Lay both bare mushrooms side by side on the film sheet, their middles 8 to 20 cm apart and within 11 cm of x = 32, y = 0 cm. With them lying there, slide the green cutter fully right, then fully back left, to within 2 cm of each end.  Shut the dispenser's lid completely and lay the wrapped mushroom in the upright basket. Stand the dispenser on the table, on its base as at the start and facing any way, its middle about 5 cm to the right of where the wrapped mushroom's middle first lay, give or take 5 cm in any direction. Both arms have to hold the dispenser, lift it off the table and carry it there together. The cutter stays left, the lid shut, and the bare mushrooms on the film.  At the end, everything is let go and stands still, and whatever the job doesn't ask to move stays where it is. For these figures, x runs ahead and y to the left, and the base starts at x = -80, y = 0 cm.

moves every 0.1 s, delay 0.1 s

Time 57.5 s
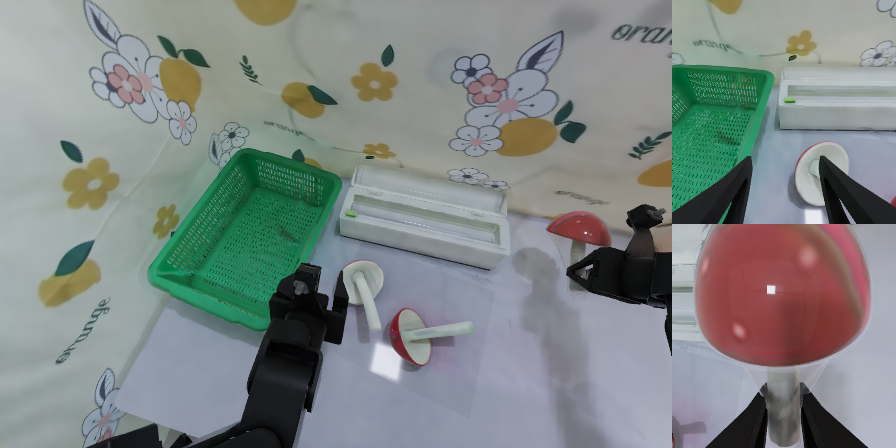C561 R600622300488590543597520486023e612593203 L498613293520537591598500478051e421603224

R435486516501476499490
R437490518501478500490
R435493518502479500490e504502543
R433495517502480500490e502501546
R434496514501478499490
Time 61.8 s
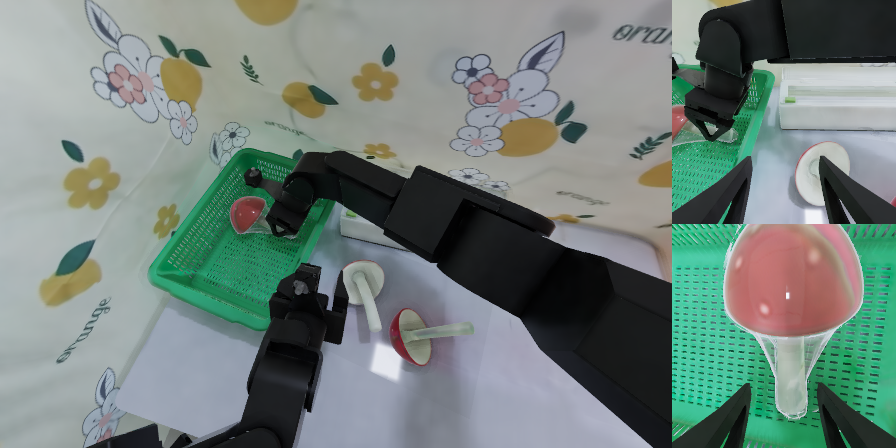C561 R474639330458591494527519594051e559577293 L498613293520537591598500478051e421603224

R538441502503499504500
R547450501503500504500
R559467501506504506500
R565481500509507509500
R569492495508507510500
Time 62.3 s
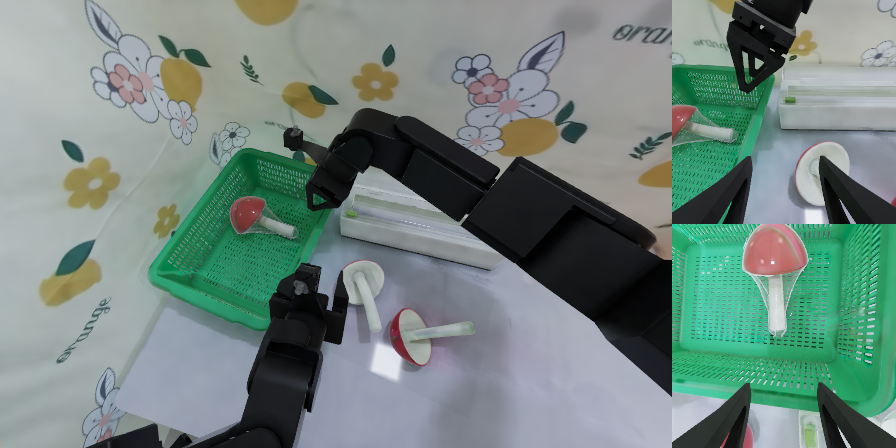C561 R498620332450587502530515594051e586577287 L498613293520537591598500478051e421603224

R570495496508507509500
R569493500508507508500
R570493500508507507500
R571495500508508507500
R572496500508508507500
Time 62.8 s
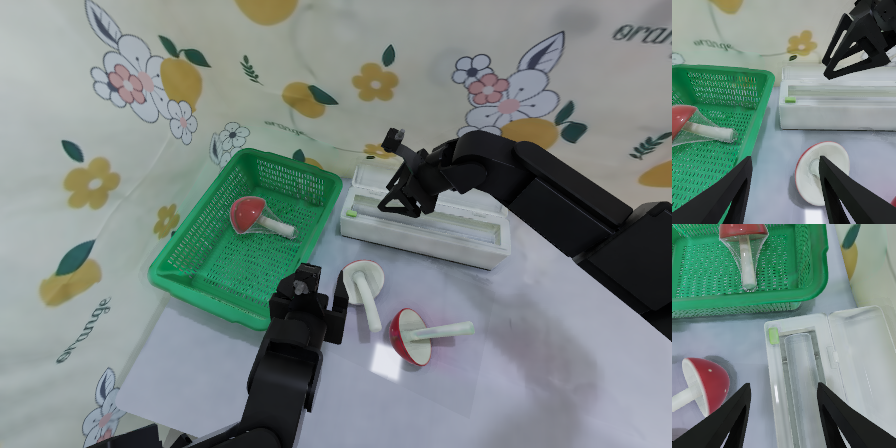C561 R531618331437576519539509592051e615576269 L498613293520537591598500478051e421603224

R572498499508508507500
R573499501508509506500
R574505501507510506500e528486460
R576511502507510507500e522488464
R576519502506510507460
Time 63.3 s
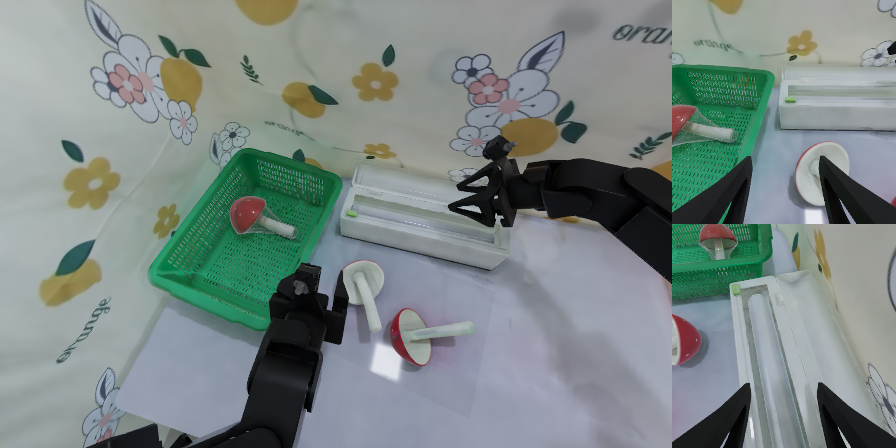C561 R562617331428559538548502588051e632569251 L498613293520537591598500478051e421603224

R578525501504510505460
R576529503504511505462
R573533502504511505483
R560530501502510505500
R549524501501509503500
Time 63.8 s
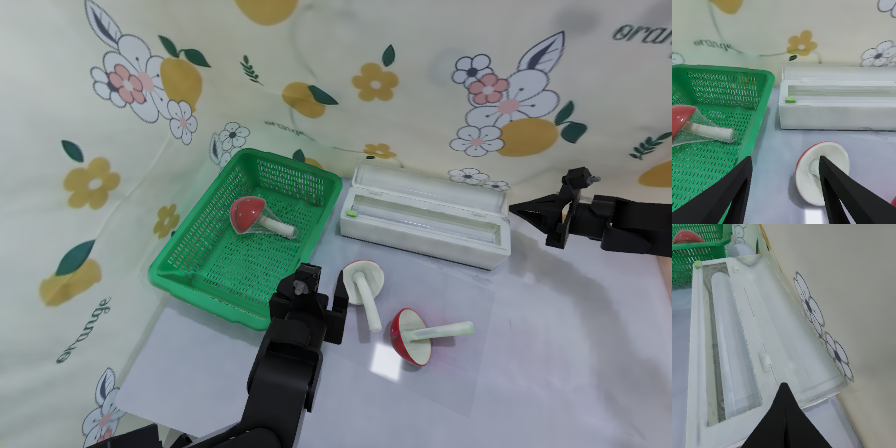C561 R593629331428545552559500581000e637566244 L498613293520537591598500478051e421603224

R527512502501505501500
R511505503
R500499504
R499497505
R499497505
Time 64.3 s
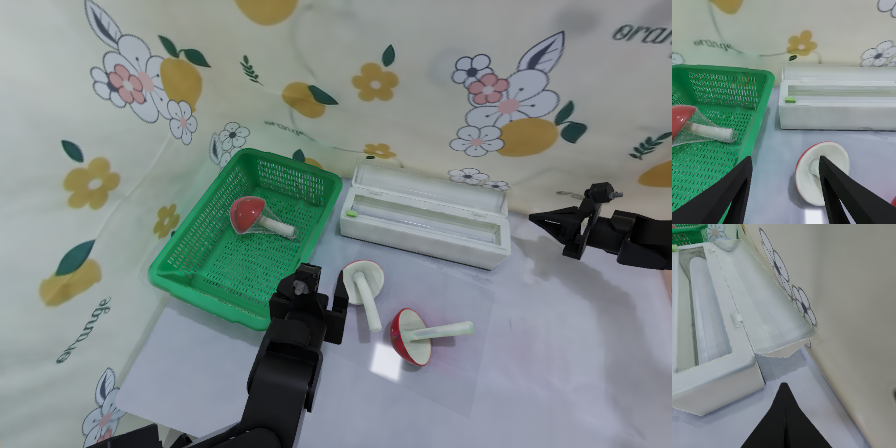C561 R601633331430545556562500578000e636566244 L498613293520537591598500478051e421603224

R499497505
R499497505
R499497504
R500498503
hold
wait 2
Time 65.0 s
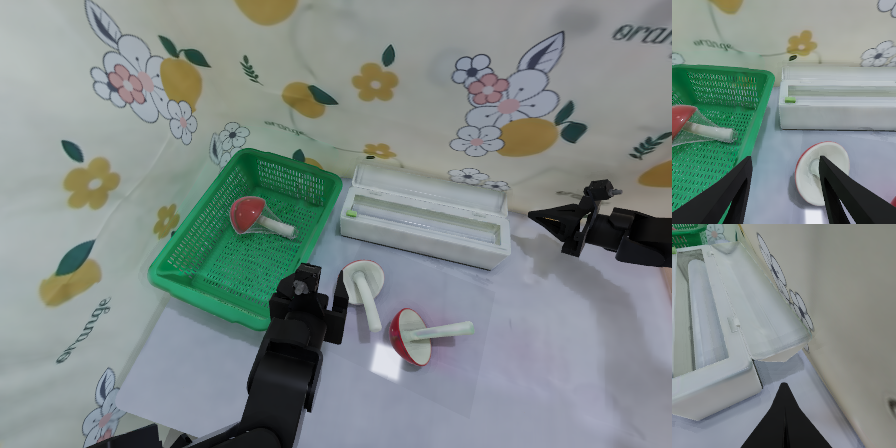C561 R600632332430544556562500578000e636566245 L498613293520537591598500478051e421603225

hold
R501504501500501501500 L513504510496504502460
R502509502 L525509521492509504460
R503513503501502502500 L538508538491513504462
R503514502 L547510544489515505483
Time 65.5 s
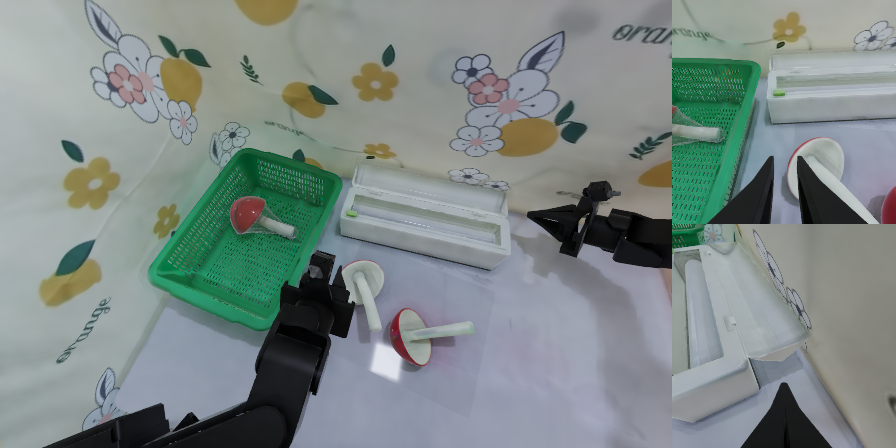C561 R601633333430542557563500578000e635567246 L504617297527546584595501469009e423602232

R503515501500502501500 L549512548489516507500
R503514502 L548513549489516507500
R501514503500501501500 L543514547489514508500e533488554
R500515505500501502500 L540515544489513508500e535486549
R493520509500497501500 L528517534492507504500
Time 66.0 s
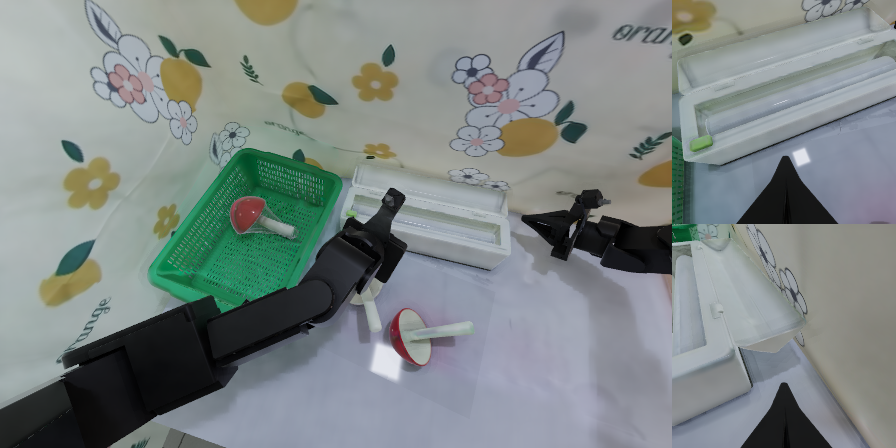C561 R601640335429538559564500576000e630571252 L530626317545570556578499438000e435598260

R486525512499492500500 L515519527498502503500
R480519514498495500500 L505526512
R479512514 L502530503
R481498507 L501522497
R482491506 L501518493
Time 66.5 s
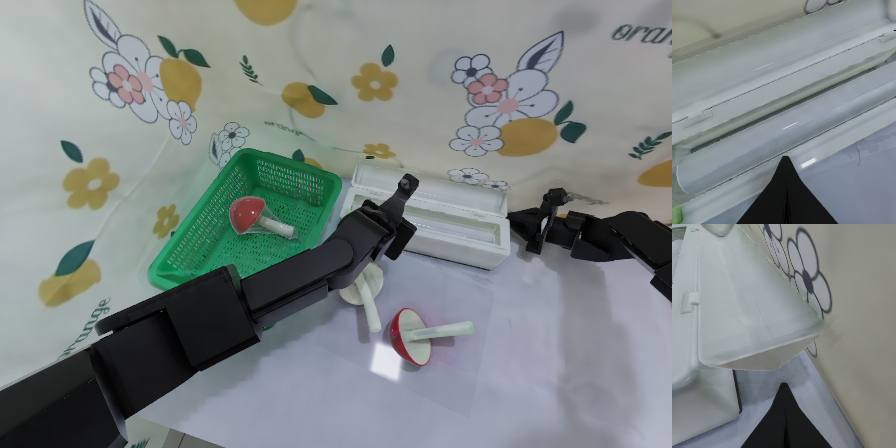C561 R592648341426541553559501581000e624573263 L532633326544570556577502437000e441596268

R488478505 L502514492497500500500
R494473500 L501514492496500501500
R494464497502498502500 L501513492496500501500
R493459497503498502500 L501513492496499501500
R491461489502498502500 L501513492496499501500
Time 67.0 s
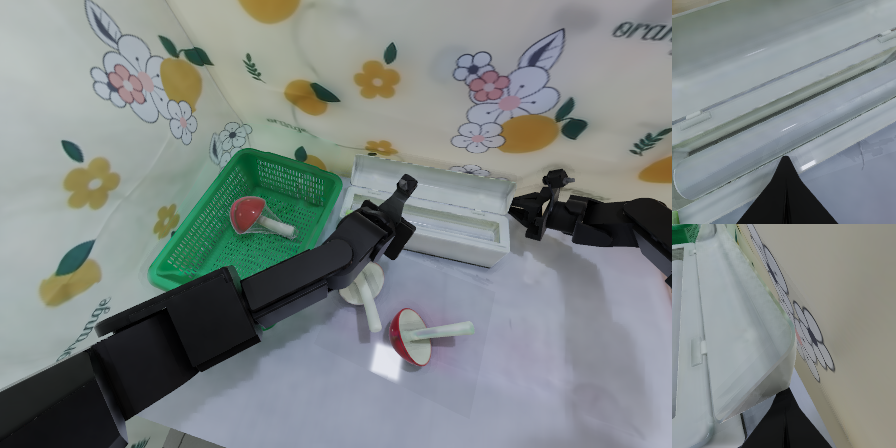C561 R590635344427541554560501580000e628572257 L532633327545569557578502437000e441596267

R490464484502498502500 L501513491496500501500
R491472473 L501513491496500501500
R492478467 L501513491496500501500
R480481472500497499500 L502505493496500501500
R467481481499497499500e502505478 L503496495496500501500
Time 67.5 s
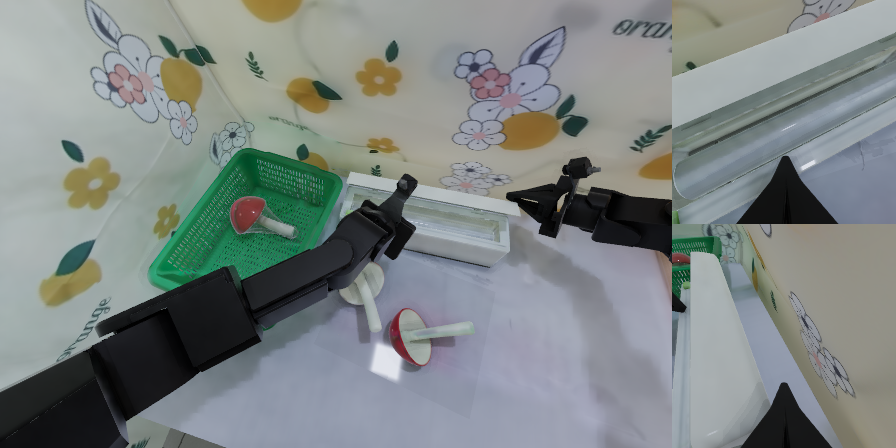C561 R586623335426541554559500581000e633571246 L532633327544570556578501437000e441596267

R447479496501497500540e491516492 L497482488
R432483503501496501540 L491469482
R421489504500495502540 L479457473502501499540
R422491506501495501540 L469454467502502499540e465499482
R424489509501495501540 L474461467501503498540e468499482
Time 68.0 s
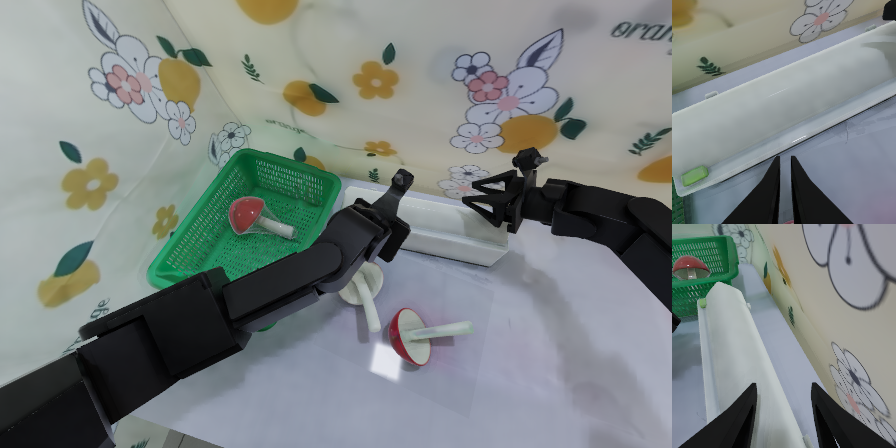C561 R562619337427544552558499582049e627578246 L526624319541574553578501438018e436596266

R425489510501496500540 L481467475501501497540
R427492509501496499528 L490475491502500497540
R428492507501495500514 L496484498502500498540
R444493505501496500500 L499493501502500499527
R458494504e473512514 L500494501502500499513
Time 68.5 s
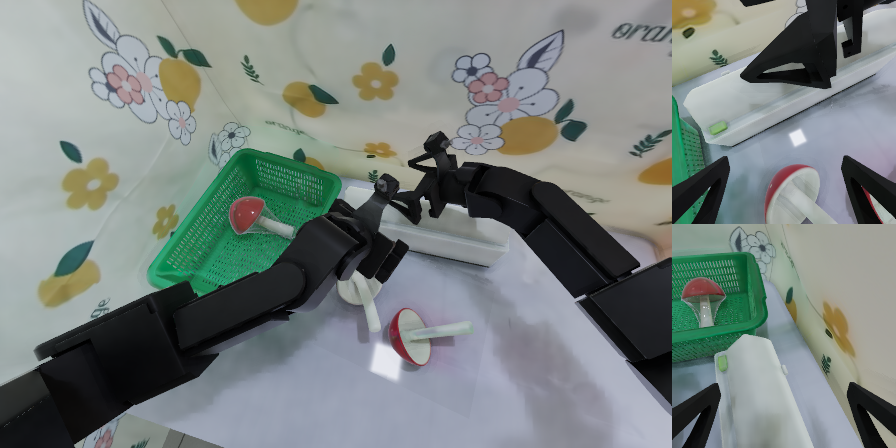C561 R525616342425545548553498585099e610589257 L519616310543575551577500436096e428595261

R481499501e485507505 L499495501
R493499500 L499495500
R502500500 L499496500
R504501500 L499498500
R504501500
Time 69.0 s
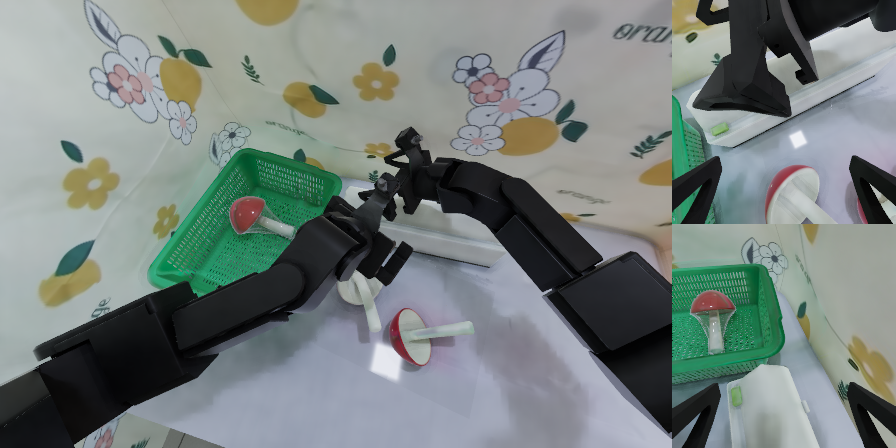C561 R519616342424545547552498585099e604592260 L520615310543574552577500436099e428595261

R503501500
R503501500
R502501500
R502501500
R502501499
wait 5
B500499494
B498498489
B497497484
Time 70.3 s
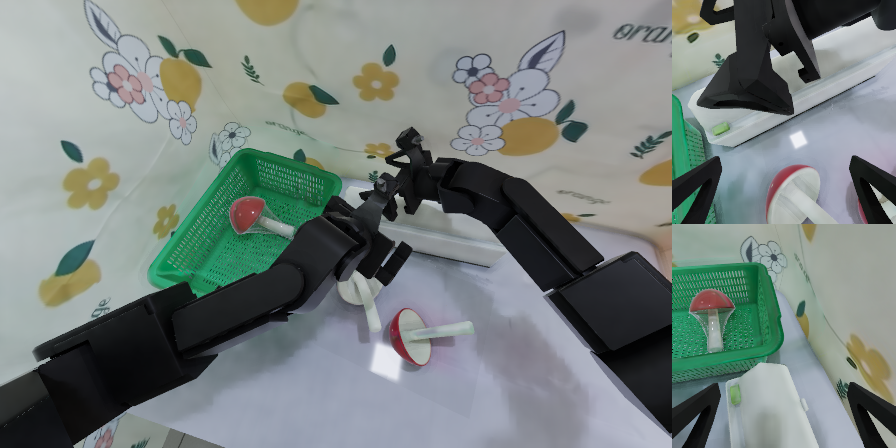C561 R520616342424545547552498585099e605591259 L519615310543574552577500436099e428595261

B496496481
B495496480
B494496480
B494496480
B494496481
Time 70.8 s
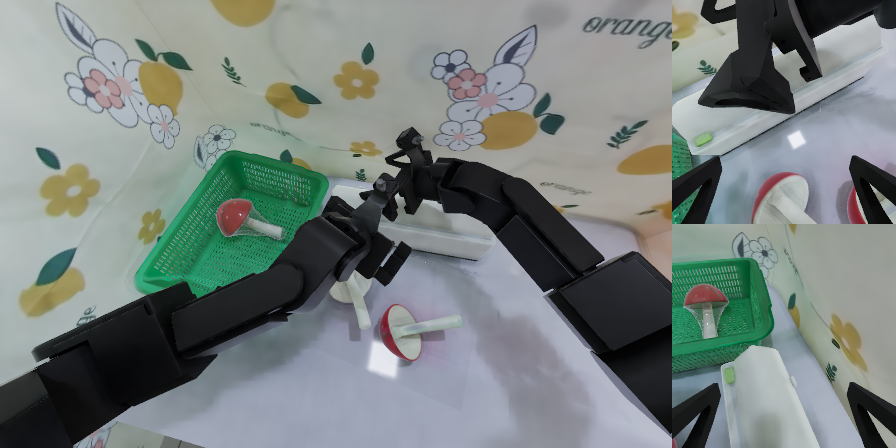C561 R520616342424545547552498585099e604591259 L519615310543574552577500436099e428595260

B494496481
B494496481
B494496481
B494496480
B494496480
